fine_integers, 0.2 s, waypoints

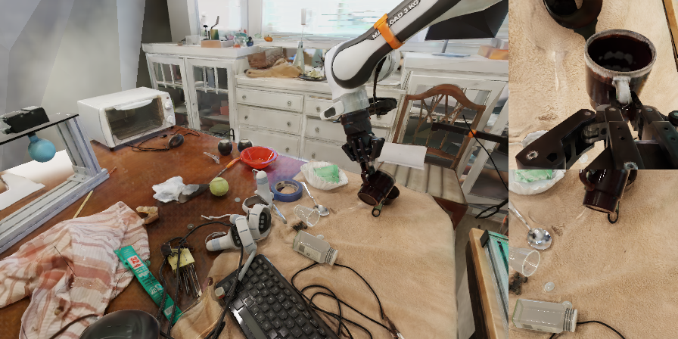R 416 -150 147, -46 18 -87, -75 45 49, 15. Camera 377 526 514, 45 -73 -52, -85 -52 -1
41586,-14965,14664,13801,-23976,-5728,1480

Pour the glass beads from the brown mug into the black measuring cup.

41922,-17962,15140,13335,-24721,-7096,29
